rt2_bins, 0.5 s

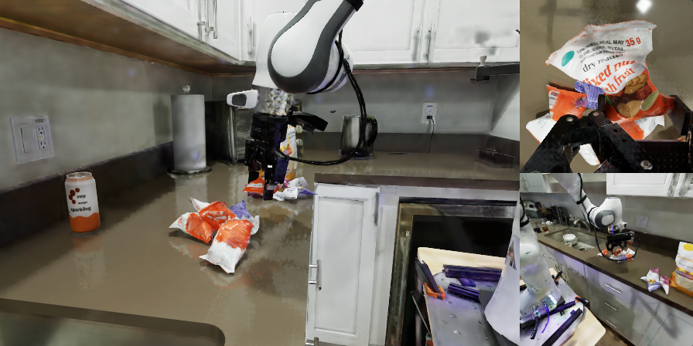R 478 -94 93, 16 -4 -99, -75 65 -14, 66. Camera 237 529 282, 35 -91 -22, -93 -36 0

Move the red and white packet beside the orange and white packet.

0 105 166 88 128 128 166 181
